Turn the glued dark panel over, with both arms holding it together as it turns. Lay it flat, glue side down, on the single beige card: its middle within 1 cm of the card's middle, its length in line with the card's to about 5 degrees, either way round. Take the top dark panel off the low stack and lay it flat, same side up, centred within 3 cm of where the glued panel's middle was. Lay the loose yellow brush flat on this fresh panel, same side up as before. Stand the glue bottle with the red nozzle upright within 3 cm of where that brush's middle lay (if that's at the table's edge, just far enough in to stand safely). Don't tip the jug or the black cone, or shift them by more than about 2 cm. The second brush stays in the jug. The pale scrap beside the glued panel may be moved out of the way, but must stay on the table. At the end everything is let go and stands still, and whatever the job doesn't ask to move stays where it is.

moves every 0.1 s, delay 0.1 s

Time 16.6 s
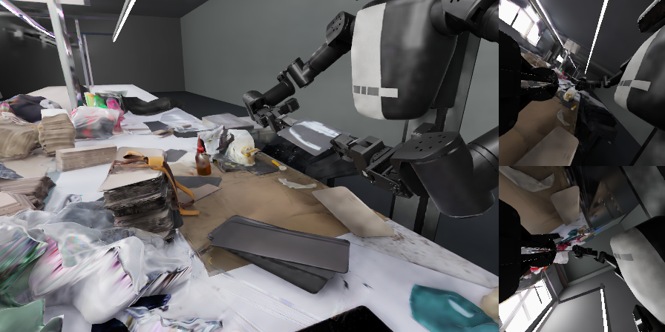C519 R535546495530499405453413486002e557508594 L553546438468500595552584517002e628502366

R516488504518499446499e494461520 L519489503515502453499
R517490504520500440499e501461523 L520492503517502448498e518473489
R518493504521500434499e508460525 L521493503519502443498e525470490
R519497503521499429499e512463524 L522497502521502440498e527470491
R520498503520499426499e514467522 L522498502522502439498e526471493
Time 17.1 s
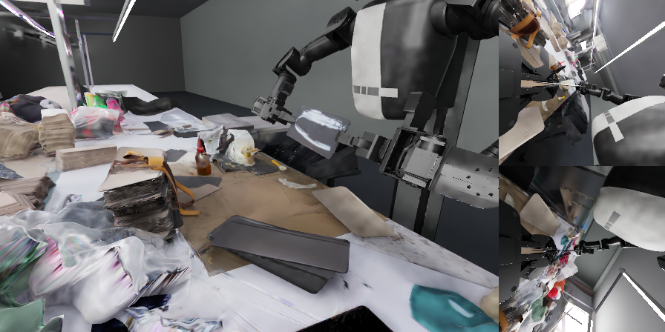C519 R538543494529502404412461473002e555495600 L556543437467502594591529531002e633492362

R520499501519499429499e513472518 L521500501521502443498e521474495
R517500499516500436499e509479512 L516501499518501452498
R512502495514500448499 L510505494514501458498
R507505492512500458499 L508509492513501460499
R504507490511500462499 L506511491512500462499
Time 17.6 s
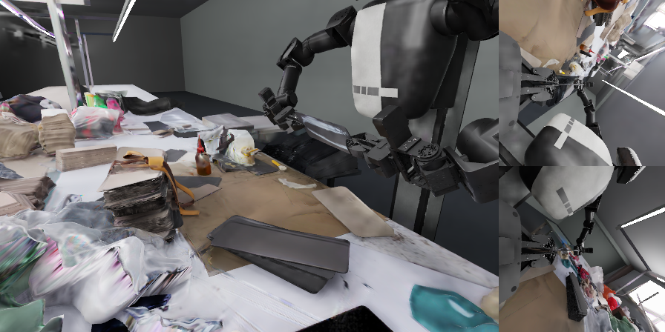C519 R545546493531501405427565477002e557486606 L563545436469499595573435523002e640483360

R503510490511500463499 L506513490511500463499
R503512490511500466499 L506514490510500466499
R503513490510501469499 L506515490510500468499
R504515490509501472499 L506517491509501471499
R504517491509500474499e494518489 L507518491508501474499
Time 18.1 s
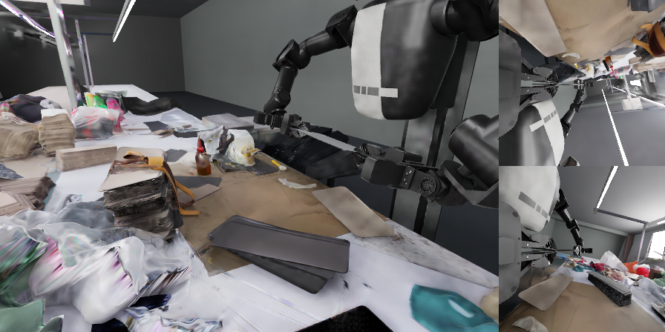C519 R549552488531500405483598494002e553489602 L566552431469500595518402505002e637484360

R507518491511501488514e501510497 L509519492499500484514
R509520491513502501511 L509521491489501493511e508497500
R514524490516502505514 L511526491483502495514
R517529488519503505508 L511531491480502494508
R521533488523503505514 L513535493478503493514
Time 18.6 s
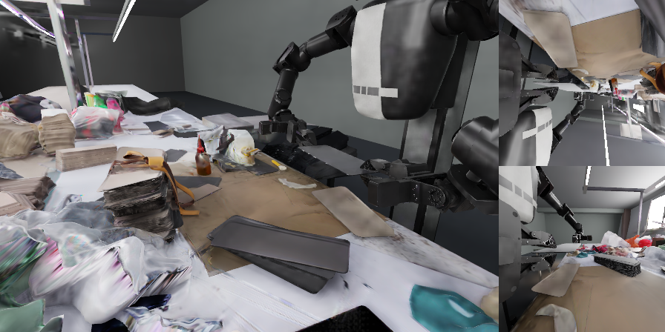C519 R553565484528522407493598521015e553492601 L571565426471521593494402521014e637484360

R524536487525502506511 L512536493476504493511
R523534485525502506518 L511535496475504494518
R524533484524503505514 L510534498475503494514
R523529485522502504516 L509531500478503495516
R523527486521501503510 L508528501479504496510
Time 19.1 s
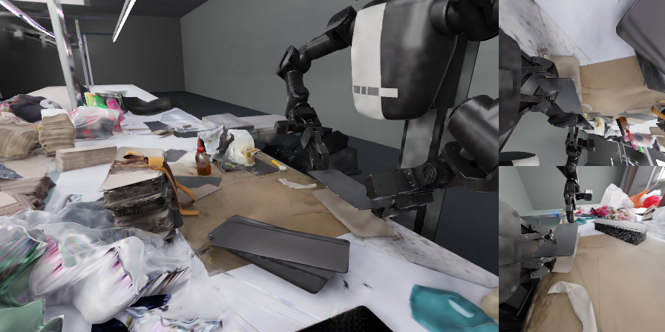C519 R562585478517566426484576564037e554496599 L577586421482565574484424563036e639481359

R516520489518501503508e498530480 L506520502483503496508
R514513492514501502500e501526483 L504513505487502497500
R505504494506501501500 L502506506494502499500
R503499495 L501501507
R500497496 L501499507
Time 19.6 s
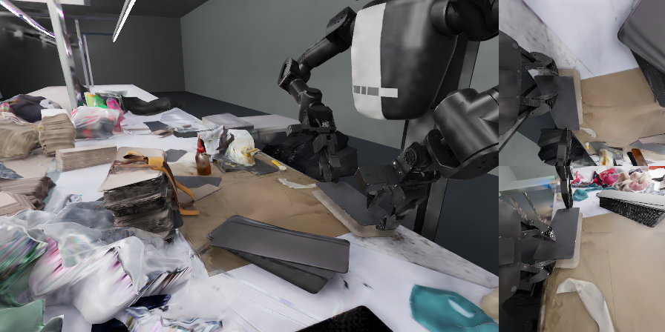C519 R568594476512583445483556581047e552506592 L579594419488583555483444581046e638482359

R500498496 L502499507
R500498497 L502499507
R500498497 L502499507
R500498497 L501499506
R501498497 L501498506
R501498497 L501498505
R501498497 L501499505
R501498497 L501499505
R501498497 L501499505
R501498497 L501498505
R501498497 L501498505
R501498497 L501498505
R501498497 L501498505
R501498497 L501499505
R501498497 L501499505
R499504498 L498505505
R497510499 L496512506
R499510499500500500500 L497512505500500499500
R502507499501500500500 L500509503
